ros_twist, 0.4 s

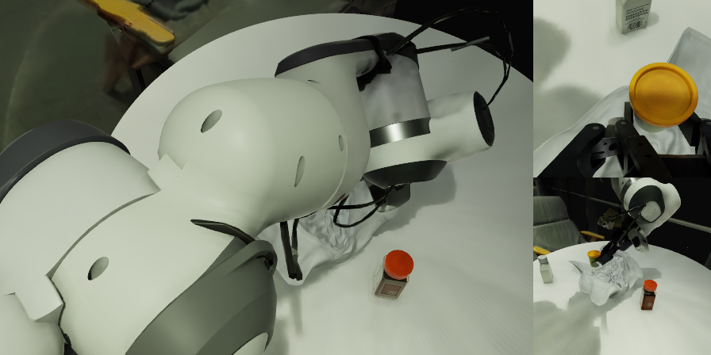R 634 79 114, -25 65 -72, 92 39 3, 42. Camera 249 -186 873, 40 33 -85, 63 -78 0

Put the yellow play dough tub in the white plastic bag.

twist: {linear: {x: 0.032, y: -0.005, z: -0.087}, angular: {x: -0.02, y: 0.00, z: -0.03}}
gripper: {position: 0.001}
